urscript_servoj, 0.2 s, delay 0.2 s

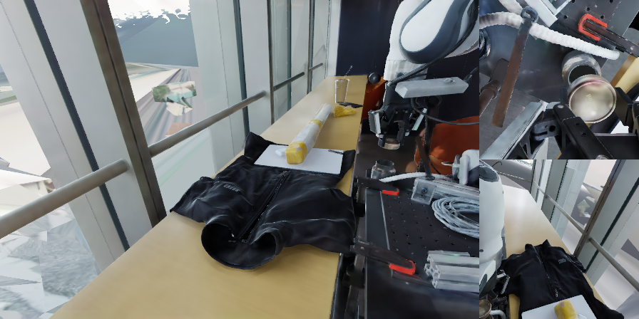R joints -46 -12 17 -165 8 155 21, 299 -185 137, 0 0 -100, 86 52 0, 48. Camera 357 552 408, 47 -78 -42, -87 -48 -9
servoj([-0.8099, -0.2009, 0.2927, -2.8826, 0.1432, 2.6985, 0.3725])
rq_move(115)

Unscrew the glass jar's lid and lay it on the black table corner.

servoj([-0.6282, -0.1614, 0.3051, -2.8792, 0.1348, 2.7375, 0.3029])
rq_move(233)
